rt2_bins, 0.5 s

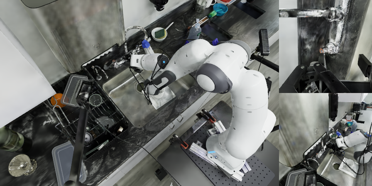R 726 86 257, 74 11 -66, -66 -10 -75, 59. Camera 139 476 1204, 35 -29 -89, -64 -77 0

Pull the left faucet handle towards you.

0 153 196 127 127 132 144 37
